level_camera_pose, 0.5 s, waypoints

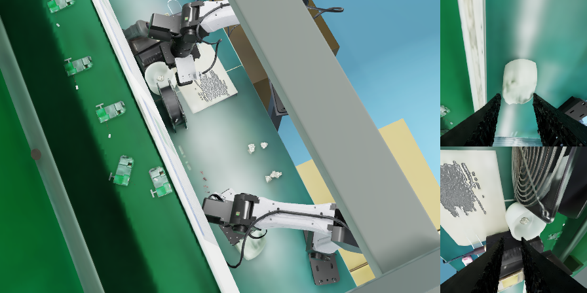R -151 1330 674, -28 96 -1, -90 -26 -35, 29. L 37 1359 197, -1 100 0, 83 1 55, 52. Camera 1438, -1 95 30, 100 1 0
R462833419472596499410474465029 L509840299499600500583501555052

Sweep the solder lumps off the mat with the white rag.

R461842419473596499410474465029 L512849299500600500583500556051
